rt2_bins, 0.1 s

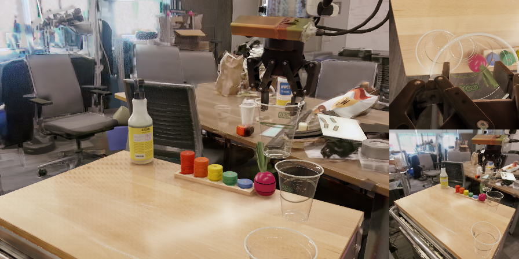R 695 -134 225, 0 0 -100, 0 100 0, 56. Camera 28 -418 384, 78 57 -27, 59 -81 0

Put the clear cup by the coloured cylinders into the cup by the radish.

0 130 121 128 128 128 128 89
